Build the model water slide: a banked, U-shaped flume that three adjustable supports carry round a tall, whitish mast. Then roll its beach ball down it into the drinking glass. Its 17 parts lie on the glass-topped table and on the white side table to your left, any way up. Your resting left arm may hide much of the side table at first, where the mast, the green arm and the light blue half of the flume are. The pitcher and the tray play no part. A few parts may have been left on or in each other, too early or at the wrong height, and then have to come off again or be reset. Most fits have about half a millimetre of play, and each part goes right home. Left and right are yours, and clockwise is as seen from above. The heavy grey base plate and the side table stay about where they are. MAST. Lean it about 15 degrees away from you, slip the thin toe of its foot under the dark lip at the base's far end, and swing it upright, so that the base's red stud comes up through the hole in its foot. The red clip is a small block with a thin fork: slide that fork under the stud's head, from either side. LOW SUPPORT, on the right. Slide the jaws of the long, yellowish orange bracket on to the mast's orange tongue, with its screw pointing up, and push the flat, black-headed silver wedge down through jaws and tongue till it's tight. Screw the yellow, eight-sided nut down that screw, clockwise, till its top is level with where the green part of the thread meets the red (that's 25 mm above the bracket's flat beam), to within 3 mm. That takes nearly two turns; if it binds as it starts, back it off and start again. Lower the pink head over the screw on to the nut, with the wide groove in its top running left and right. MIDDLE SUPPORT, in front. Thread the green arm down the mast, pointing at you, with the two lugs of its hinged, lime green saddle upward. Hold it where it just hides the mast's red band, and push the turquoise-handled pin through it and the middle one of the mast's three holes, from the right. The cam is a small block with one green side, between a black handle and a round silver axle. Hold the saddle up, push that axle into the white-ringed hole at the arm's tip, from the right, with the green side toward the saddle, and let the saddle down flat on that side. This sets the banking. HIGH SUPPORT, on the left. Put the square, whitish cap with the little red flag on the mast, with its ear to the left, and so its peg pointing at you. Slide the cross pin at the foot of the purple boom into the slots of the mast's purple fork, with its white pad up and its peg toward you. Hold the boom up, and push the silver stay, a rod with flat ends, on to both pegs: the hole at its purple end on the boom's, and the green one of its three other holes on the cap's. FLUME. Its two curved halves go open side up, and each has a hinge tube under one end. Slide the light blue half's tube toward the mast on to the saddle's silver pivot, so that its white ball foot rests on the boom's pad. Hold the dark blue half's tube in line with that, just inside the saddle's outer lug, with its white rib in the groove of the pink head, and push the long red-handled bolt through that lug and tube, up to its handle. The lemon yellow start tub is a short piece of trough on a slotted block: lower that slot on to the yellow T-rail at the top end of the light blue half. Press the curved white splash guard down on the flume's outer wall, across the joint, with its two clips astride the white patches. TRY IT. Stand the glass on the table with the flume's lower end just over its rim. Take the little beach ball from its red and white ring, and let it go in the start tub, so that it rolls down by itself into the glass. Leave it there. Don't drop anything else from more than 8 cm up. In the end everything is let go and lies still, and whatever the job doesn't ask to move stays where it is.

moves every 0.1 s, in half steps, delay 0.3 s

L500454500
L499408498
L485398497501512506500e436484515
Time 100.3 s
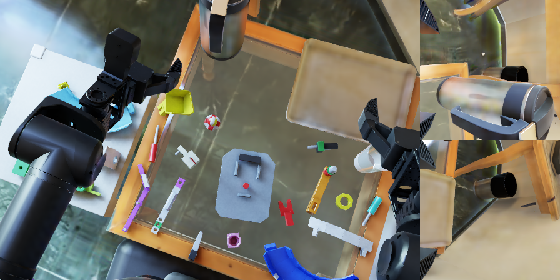C578 R581692309514557581598502481094e548656180 L473719345538558572588501453095e419657225

L471420488495522512500e413476531
L461458482493528517500
L465480480493530517500
L458498479492530520500
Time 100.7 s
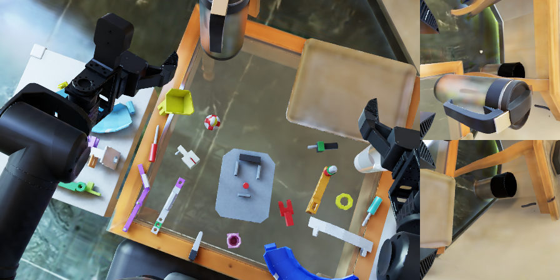C578 R581692309514557581598502481094e548656180 L472705343541561568585502448095e412655226

L458498479491530518500
L460500475491530518500
L461500477491532518500
L462502474491532518500
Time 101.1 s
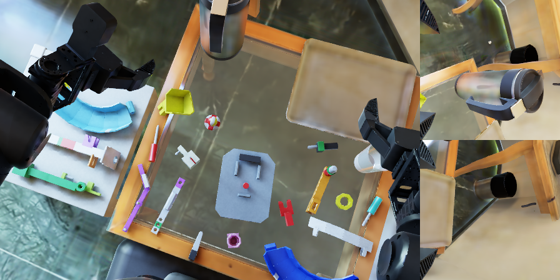C578 R581692309514557581598502481094e548656180 L464701339546570554571508430095e396648233

L459500478491530518500
L459502476491530518500
L458500479491532518500
L459502476492532520500
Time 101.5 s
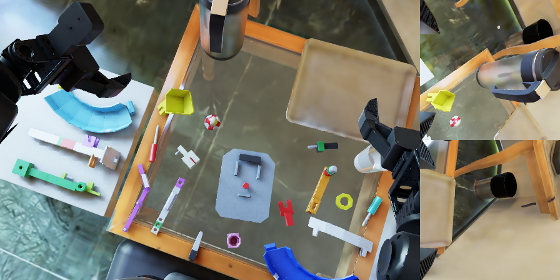C578 R581692309514557581598502481094e548656180 L456701333547579538551510415095e383638241

L458502479492530520500
L460502475491530518500
L458502479491530518500
L459502478491532518500
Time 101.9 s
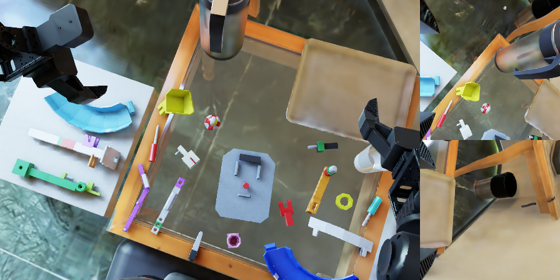C578 R581692309514557581598502481094e548656180 L448701328544587522529509405095e375626248

L458502479491532518500
L458500479491530518500
L458500479491530518500
L463500481493528517500
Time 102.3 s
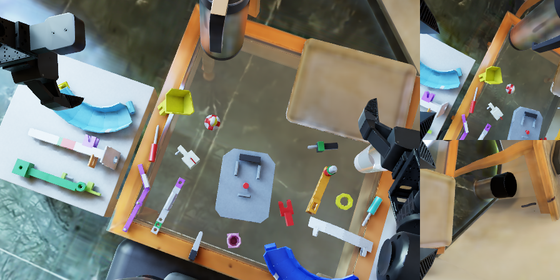C578 R581692309514557581598502481094e548656180 L439702322535593506505504400095e370616255

L467502483494524514500
L475502486494518510500
L486500494496510506500
L489500497498508505500
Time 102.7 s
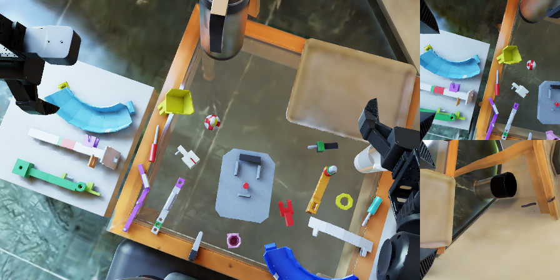C578 R581692309514557581598502481094e548656180 L431702318523597494483497401095e369610258

L486500494498510505500
L485500492496510506500
L486500494496510506500
L488500495498510505500
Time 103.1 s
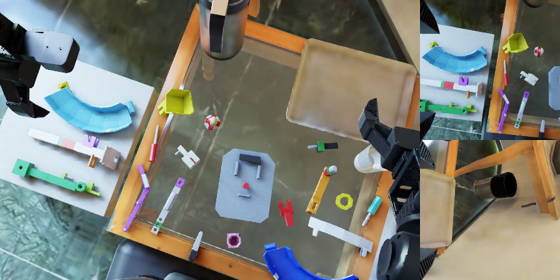C578 R581692309514557581598502481094e548656180 L428702316518598489475494403095e369609259

L486500494498510505500
L489500497497506504500
L496500500
hold
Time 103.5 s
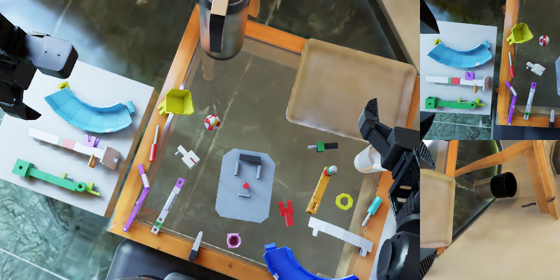C578 R581692309514557581598502481094e548656180 L426702314513598486468490406095e369608260

hold
hold
L497530495505500506460
L493560490508500512460
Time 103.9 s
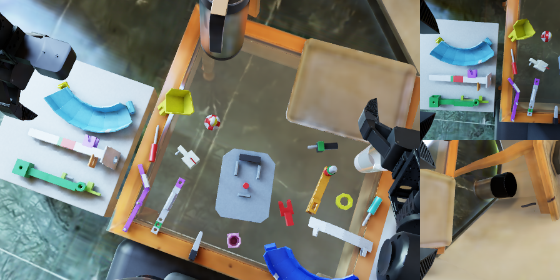C578 R581692309514557581598502481094e548656180 L425702314511598485467489406095e369608260

L498564479504500512460
L494564480505500511461
L493566486508500512477
L491562482505500513487
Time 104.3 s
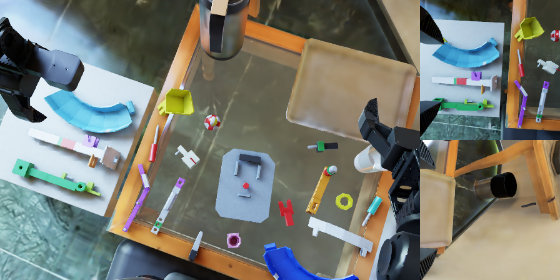C578 R581692309514557581598502481094e548656180 L423709313506599489467491406066e371612259

L494564483505500513500
L493568486508500512500
L495562482505500511500
L491562482505500513500
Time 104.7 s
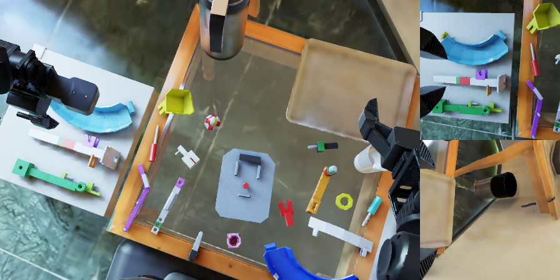C578 R581692309514557581598502481094e548656180 L422722310497600494468493406036e374620257

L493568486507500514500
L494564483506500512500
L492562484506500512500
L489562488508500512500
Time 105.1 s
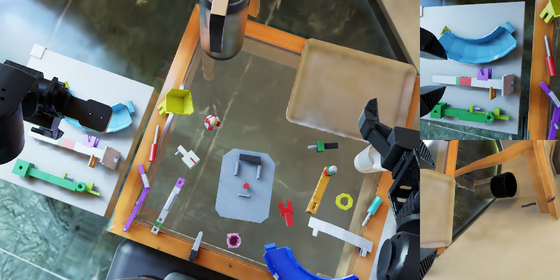C578 R581692309514557581598502481094e548656180 L420735308487599500468496405036e379628256

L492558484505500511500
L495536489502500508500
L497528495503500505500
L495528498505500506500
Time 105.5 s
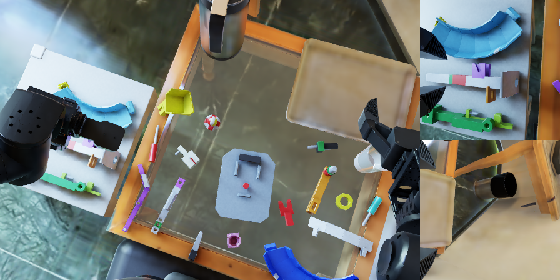C578 R581692309514557581598502481094e548656180 L419748305479598506468498405036e386636253

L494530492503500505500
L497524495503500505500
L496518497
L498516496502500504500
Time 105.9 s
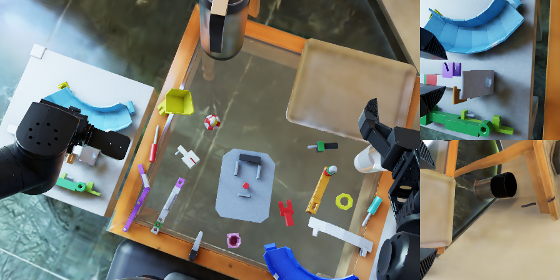C578 R581692309514557581598502481094e548656180 L418755304475596508468499405036e390640252

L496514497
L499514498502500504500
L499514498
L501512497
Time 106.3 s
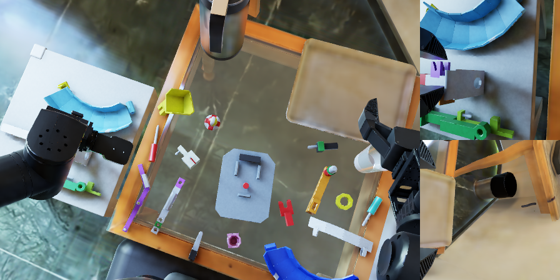C578 R581692309514557581598502481094e548656180 L417758303472595509468500405036e393643252

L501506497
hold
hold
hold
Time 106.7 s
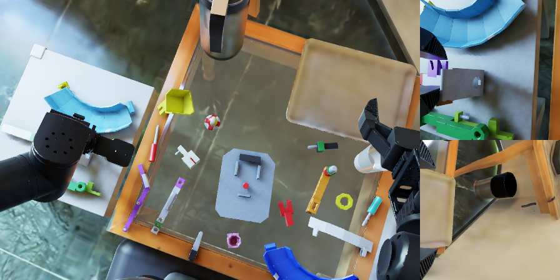C578 R581692309514557581598502481094e548656180 L417761303470595510468500405036e395644251

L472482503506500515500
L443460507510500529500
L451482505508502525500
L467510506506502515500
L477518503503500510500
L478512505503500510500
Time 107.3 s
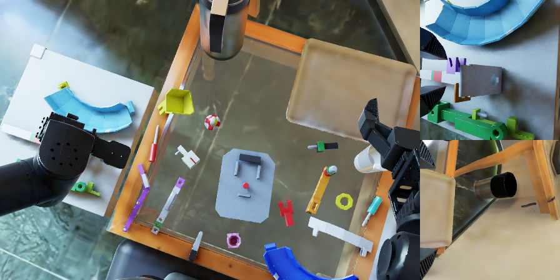C578 R581692309514557581598502481094e548656180 L410757303459590514468500405036e395644252

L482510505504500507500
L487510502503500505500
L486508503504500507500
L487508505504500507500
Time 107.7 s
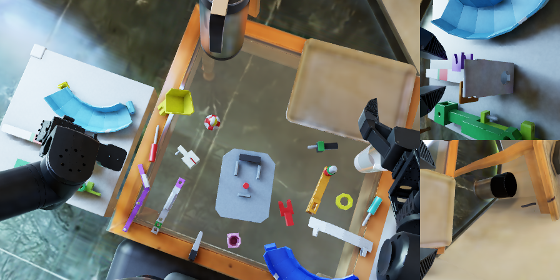C578 R581692309514557581598502481094e548656180 L405759304452586517467500406036e398646252

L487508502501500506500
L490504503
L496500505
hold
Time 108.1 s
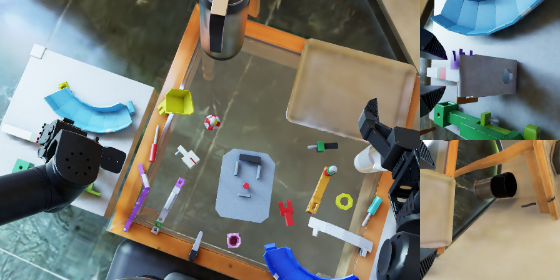C578 R581692309514557581598502481094e548656180 L403762304449584518467500406036e401648251

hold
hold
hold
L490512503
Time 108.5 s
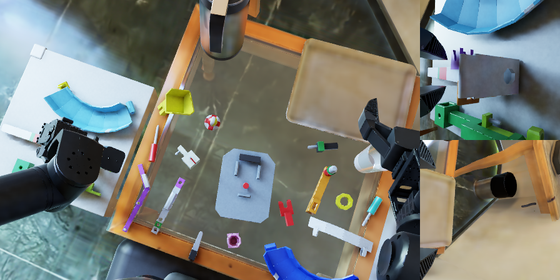C578 R581692309514557581598502481094e548656180 L402762304448583518467499406036e402648252

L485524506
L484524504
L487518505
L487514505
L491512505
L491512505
